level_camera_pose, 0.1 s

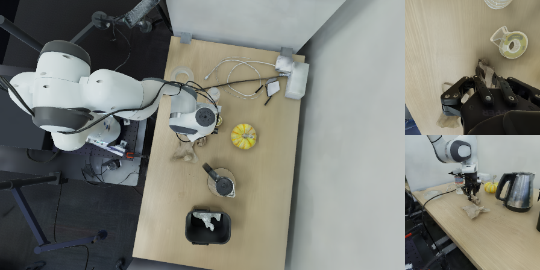R 14 1041 134, 0 100 0, 98 0 -18, 33. Camera 1058, 1 99 11, 100 -1 0
R503760284500600500598500482033

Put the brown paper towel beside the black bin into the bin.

R503761284500600500598500482000
